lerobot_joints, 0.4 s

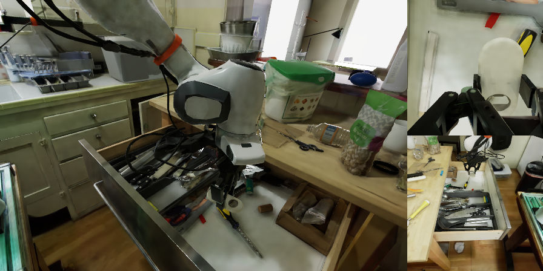R joints -21 34 -18 -106 13 138 30, 510 -385 -62, -1 0 -100, 97 25 -1, 49. Camera 186 -619 335, 62 63 -47, 74 -67 6
{"j1.pos": -20.7, "j2.pos": 33.7, "j3.pos": -17.5, "j4.pos": -106.3, "j5.pos": 13.0, "j6.pos": 137.6, "j7.pos": 29.8, "grip.pos": 55}

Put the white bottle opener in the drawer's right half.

{"j1.pos": -24.4, "j2.pos": 38.5, "j3.pos": -17.2, "j4.pos": -105.9, "j5.pos": 16.9, "j6.pos": 142.1, "j7.pos": 30.0, "grip.pos": 10}
